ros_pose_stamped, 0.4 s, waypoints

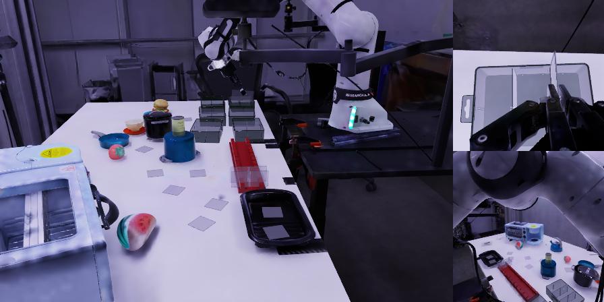R 334 -518 87, -55 -4 -83, -5 100 -2, 7. Camera 500 1313 534, -4 -92 -38, -100 5 0
pose: {position: {x: 0.3341, y: -0.5181, z: 0.0873}, orientation: {x: 0.019, y: -0.957, z: 0.014, w: 0.289}}
gripper: {position: 0.0074}

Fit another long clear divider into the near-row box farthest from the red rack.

pose: {position: {x: 0.3420, y: -0.5184, z: 0.0779}, orientation: {x: 0.020, y: -0.941, z: 0.015, w: 0.336}}
gripper: {position: 0.0001}
